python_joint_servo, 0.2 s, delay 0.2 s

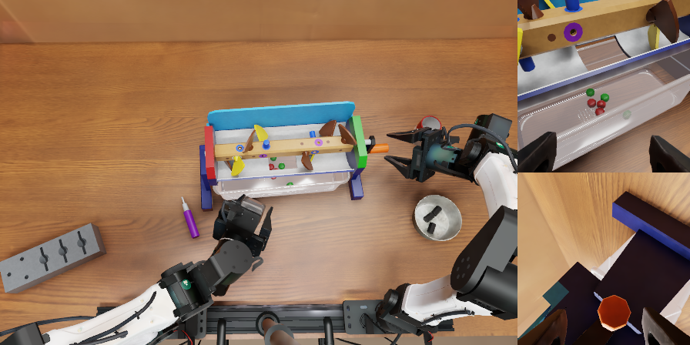R joints -26 98 61 -41 -55 53, 357 -270 146, 49 67 -55, -73 -2 -68, 52. L joints -59 55 15 14 -31 -15, 222 40 155, 83 -40 -39, -44 -90 0, 60. Camera 29 40 917, 33 -1 -94, -2 -100 1
right.servo_j([-0.457, 1.704, 1.066, -0.708, -0.963, 0.917])
right.gripper.move(0.052)
left.servo_j([-1.037, 0.967, 0.260, 0.242, -0.545, -0.259])
left.gripper.move(0.060)

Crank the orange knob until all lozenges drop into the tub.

right.servo_j([-0.553, 1.683, 1.128, -0.895, -0.982, 0.720])
right.gripper.move(0.060)
